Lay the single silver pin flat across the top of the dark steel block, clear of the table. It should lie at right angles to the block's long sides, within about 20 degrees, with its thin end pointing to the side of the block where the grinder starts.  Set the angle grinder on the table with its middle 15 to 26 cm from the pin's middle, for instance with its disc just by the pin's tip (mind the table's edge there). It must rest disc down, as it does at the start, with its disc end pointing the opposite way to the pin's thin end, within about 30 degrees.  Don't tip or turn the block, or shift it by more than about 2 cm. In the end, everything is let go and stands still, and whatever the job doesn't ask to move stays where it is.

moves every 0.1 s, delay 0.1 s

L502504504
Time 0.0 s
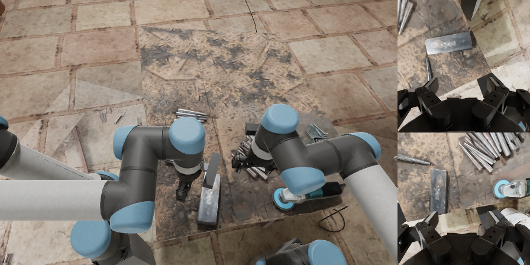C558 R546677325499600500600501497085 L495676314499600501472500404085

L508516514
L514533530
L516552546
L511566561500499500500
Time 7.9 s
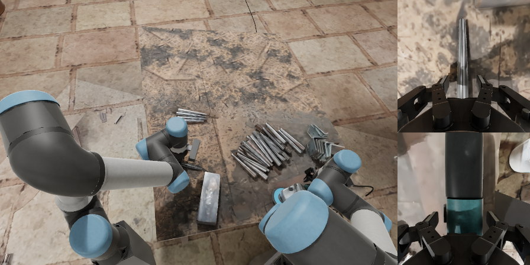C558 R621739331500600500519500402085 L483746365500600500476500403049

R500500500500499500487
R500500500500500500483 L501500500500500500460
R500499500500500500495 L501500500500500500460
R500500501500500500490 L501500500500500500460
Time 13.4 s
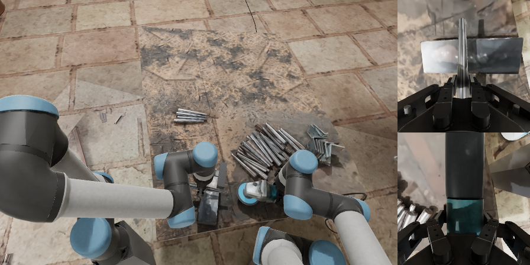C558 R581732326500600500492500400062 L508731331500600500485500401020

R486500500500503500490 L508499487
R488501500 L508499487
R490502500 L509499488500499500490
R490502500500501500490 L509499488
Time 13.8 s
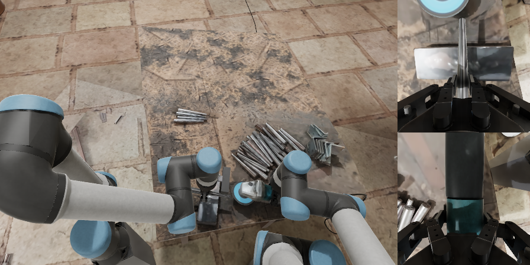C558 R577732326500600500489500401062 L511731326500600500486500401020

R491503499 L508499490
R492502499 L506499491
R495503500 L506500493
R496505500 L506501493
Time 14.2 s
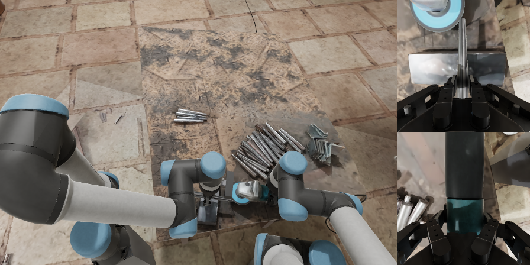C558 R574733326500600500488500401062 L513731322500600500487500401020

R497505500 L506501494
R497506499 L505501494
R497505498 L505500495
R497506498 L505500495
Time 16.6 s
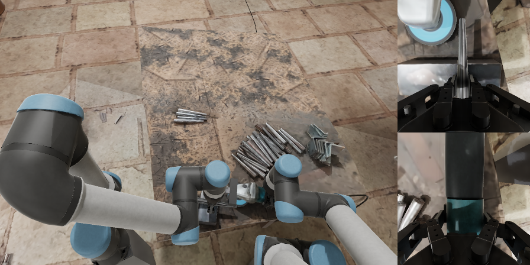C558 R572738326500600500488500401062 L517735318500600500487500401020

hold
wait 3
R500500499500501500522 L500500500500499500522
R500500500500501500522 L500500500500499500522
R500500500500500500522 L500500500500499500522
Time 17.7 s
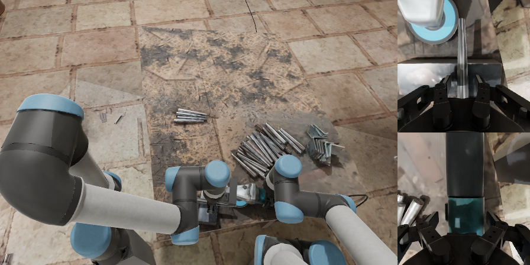C558 R572738326500600500487500401084 L517736318500600500488500401042

hold
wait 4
R500494500 L500494500500500500540
R500488500 L500488500500500500540
R500483500 L500483500500500500540
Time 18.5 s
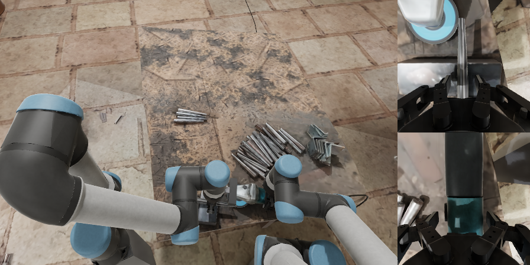C558 R572738325500600500487500401084 L516735318500600500488500401049

R500484501 L501483500500500500530
R500483501 L501483500500500499518
R500483502 L501482500500500499506
R500482502 L501481500
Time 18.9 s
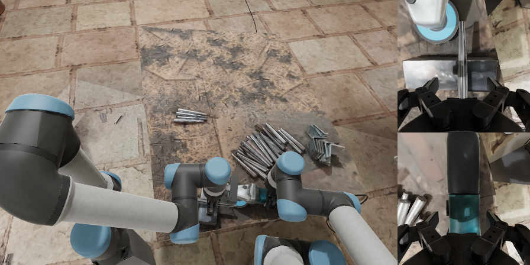C558 R572732325500600500487500401084 L516729318500600500488500401085

R500482502 L502481500
R500484502 L502484500
R500484501 L502484500
R500484501 L502483500
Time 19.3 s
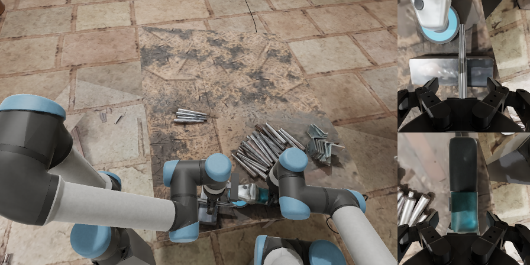C558 R572727325500600499487500401084 L516724318500600500488500401085

R500481501 L502481500
R500481502 L501481500
R500486502 L501486500
R500493502 L501492500
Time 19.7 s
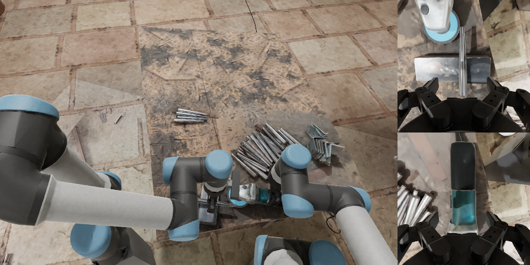C558 R572721325500600500487500401084 L516718318500600500488500401085

R500498502 L502497500
R500498502 L502498500
R500498501 L501498500
R500498501
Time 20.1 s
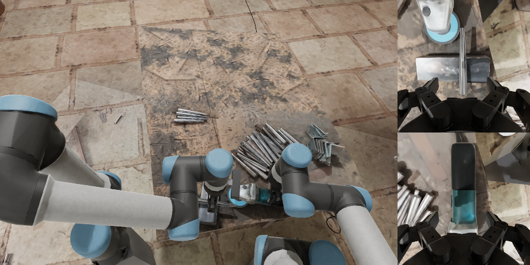C558 R572720325500600500487500401084 L516717318500600500488500401085

hold
hold
hold
hold
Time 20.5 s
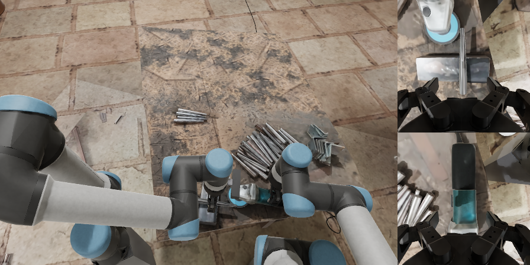C558 R572720325500600500487500401084 L516717318500600500488500401085

hold
hold
hold
hold
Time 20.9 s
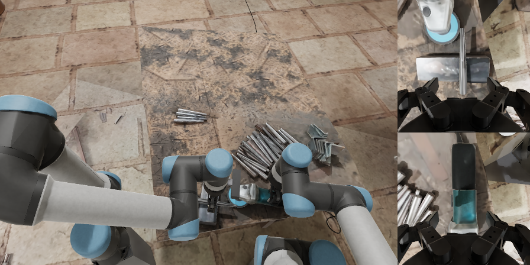C558 R572720325500600500487500401084 L516717318500600500488500401085

hold
hold
hold
hold
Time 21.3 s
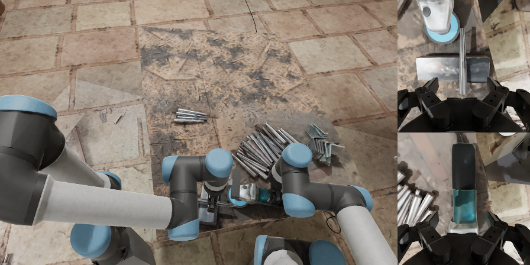C558 R572720325500600500487500401084 L516717318500600500488500401085

done
